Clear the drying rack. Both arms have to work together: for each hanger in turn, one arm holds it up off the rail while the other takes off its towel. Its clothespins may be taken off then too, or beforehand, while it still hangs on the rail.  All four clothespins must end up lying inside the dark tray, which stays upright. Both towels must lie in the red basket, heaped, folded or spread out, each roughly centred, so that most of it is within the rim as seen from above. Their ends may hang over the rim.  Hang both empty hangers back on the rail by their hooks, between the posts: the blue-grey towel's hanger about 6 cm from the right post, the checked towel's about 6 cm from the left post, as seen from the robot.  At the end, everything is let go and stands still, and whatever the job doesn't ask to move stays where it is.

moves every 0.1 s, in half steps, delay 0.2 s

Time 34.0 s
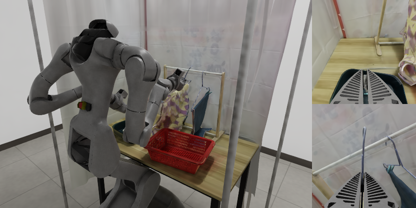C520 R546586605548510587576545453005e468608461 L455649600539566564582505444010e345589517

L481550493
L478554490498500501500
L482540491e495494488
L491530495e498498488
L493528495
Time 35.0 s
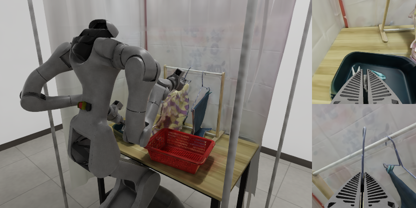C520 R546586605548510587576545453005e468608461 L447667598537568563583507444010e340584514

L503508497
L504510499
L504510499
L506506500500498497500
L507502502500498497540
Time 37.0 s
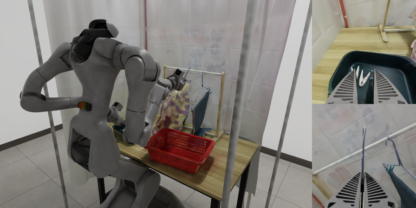C520 R546586605548510587576545453005e468608461 L447667598538566565584505446048e340584513

L513396500503486487500
L518394500503484487500
L541402502499488483496
L559412505498492478500e554546471
L566434507498496478493e556546479
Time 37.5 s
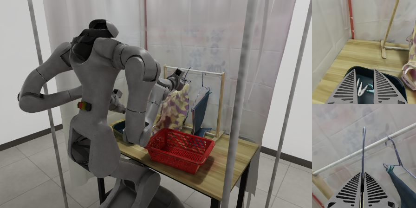C520 R546586605548510587576545453005e468608461 L451642599537561570589498455048e342585507

L567454509498500478500
L570464506496502477500
L544478502497502487500
L545478504497502487500
L559478502496504483500
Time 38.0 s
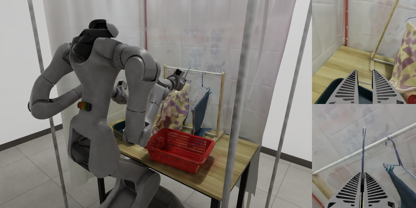C520 R546586605548510587576545453005e468608461 L466629600546555570588481457041e353594504

L574474504496504480500
L551480504497502484500e531520500
L552476506497502484494e534520500
L560474507495504481494
L572470505495504478500
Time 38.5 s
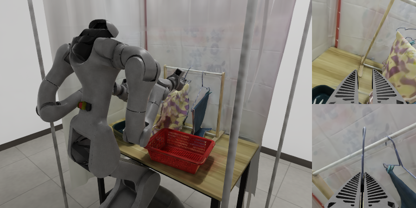C520 R546586605548510587576545453005e468608461 L479624601554550567584469456040e361600506

L548480507497502484500
L551478504496504485500
L561474504493506482500
L569470507490506479500
L548480507494504487500
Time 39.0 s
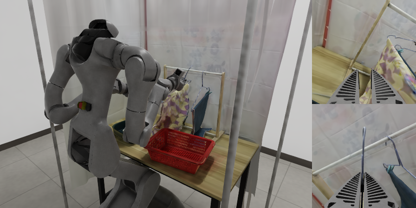C520 R546586605548510587576545453005e468608461 L494618602564544563577455455035e369604508

L549480506494504487500
L562476503490508482500
L572472502488508479500
L548480504493506488500
L548480504494506487500
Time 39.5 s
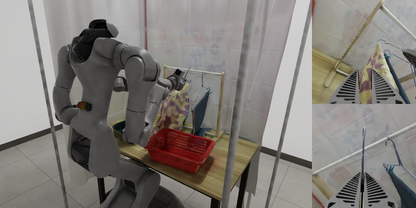C520 R546586605548510587576545453005e468608461 L508612603573538557567440455035e380608512

L552478503493506485500
L551478504491504484500
L540478508493504488500
L525486505496502493500e508504525
L521490503498502494500e499502524
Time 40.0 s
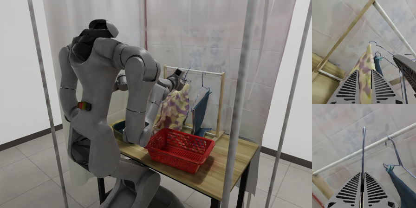C520 R546586605548510587576545453005e468608461 L521607604579533551557430457035e389611516

L520492502498502494500
L520492502496502495500
L517492499496502495500
L513494500498502494500e499500514
L513494500e494500515
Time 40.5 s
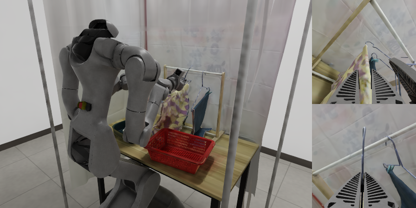C520 R546586605548510587576545453005e468608461 L526605605582530549553426458035e391611520

L511494501497502497500
L507496499
L506498500
L507498499499500498500
L506498498
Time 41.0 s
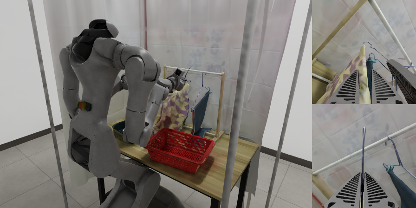C520 R546586605548510587576545453005e468608461 L528604605583529548550424458035e392611522

Le494500508
Le492500509
hold
hold
hold
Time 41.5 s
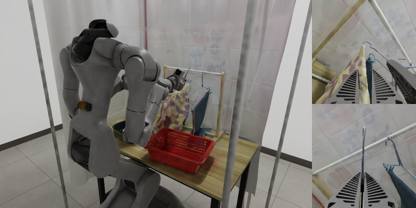C520 R546586605548510587576545453005e468608461 L529604605583528548550424459035e392611523

hold
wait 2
L508506501
L518510500502502499500
L527514501502502499495
L533518501502500499495
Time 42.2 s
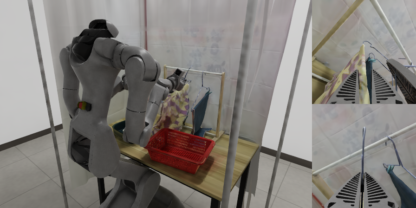C520 R546586605548510587576545453005e468608461 L530604605583528548550424459035e392611524

L531520500502500499490
L529518497502500499490
L522512495502500499490
L516506491500502497494
L509502492500502497495
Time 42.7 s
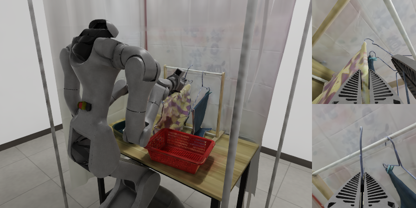C520 R547586605549510587576545452005e468608461 L537610605583528548550424458021e394611525

L505502493
L503500495500502500495
L503500495500502500505
L503502495
L503502495
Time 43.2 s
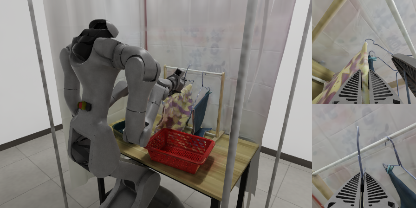C520 R547586605549510587576545452006e468608461 L538610605584527548549423458019e395611525

L503500495
L497496497
L494494500
L488488505
L484484509
